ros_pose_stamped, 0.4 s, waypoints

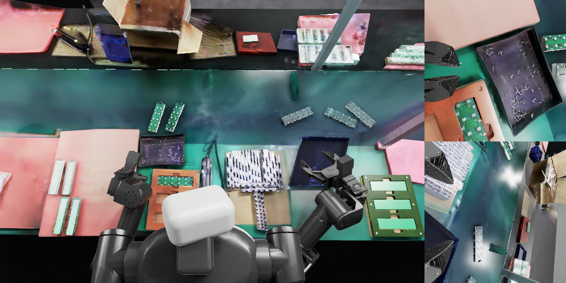R 381 -446 237, 77 31 -56, 37 -93 -1, 92. L 344 286 77, 35 -12 -93, -39 -92 -2, 13. Camera 38 -44 1337, 35 0 -94, -2 -100 -1
right_pose: {position: {x: 0.3810, y: -0.4457, z: 0.2373}, orientation: {x: -0.868, y: -0.164, z: -0.459, w: 0.094}}
right_gripper: {position: 0.0924}
left_pose: {position: {x: 0.3439, y: 0.2860, z: 0.0769}, orientation: {x: 0.962, y: -0.199, z: 0.186, w: 0.026}}
left_gripper: {position: 0.0130}

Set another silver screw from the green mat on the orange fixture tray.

left_pose: {position: {x: 0.3385, y: 0.3054, z: 0.0454}, orientation: {x: 0.972, y: -0.090, z: 0.216, w: 0.020}}
left_gripper: {position: 0.0128}
